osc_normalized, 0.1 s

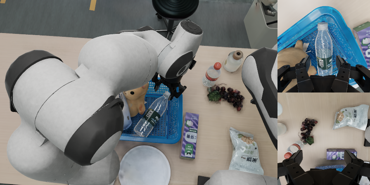R 326 -256 313, 0 1 -100, -100 0 0, 85. L 333 24 149, -24 12 -96, -47 -88 1, 55. Camera -51 58 1055, 38 6 -92, 17 -99 0

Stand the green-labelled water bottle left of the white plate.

[0.000, 0.000, 0.000, 0.000, 0.000, 0.000, -1.00, -0.024, 0.009, -0.001, 0.018, 0.036, 0.022, -0.74]
